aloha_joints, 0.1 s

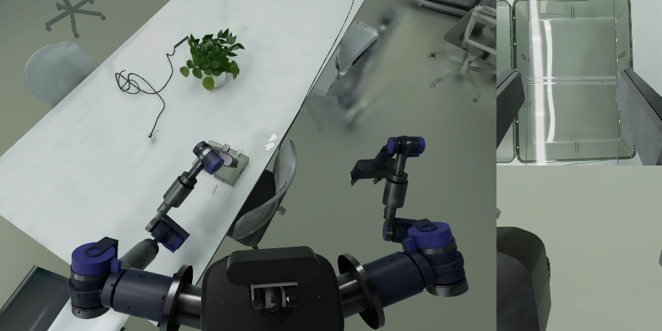R joints 119 -69 -68 -106 13 139 -3, 421 -470 117, 2 -1 -100, -1 -100 1, 90. L joints 47 94 -60 -87 -14 99 -16, 570 116 127, 36 -25 -90, -56 -83 1, 51. Camera -91 33 1286, 47 0 -88, -5 -100 -2
[0.814, 1.646, -1.055, -1.514, -0.249, 1.735, -0.287, 0.57, 2.069, -1.201, -1.190, -1.842, 0.224, 2.418, -0.058, 0.99]

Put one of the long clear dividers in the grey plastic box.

[0.822, 1.646, -1.051, -1.489, -0.245, 1.702, -0.285, 0.49, 2.064, -1.198, -1.188, -1.842, 0.225, 2.417, -0.060, 0.99]
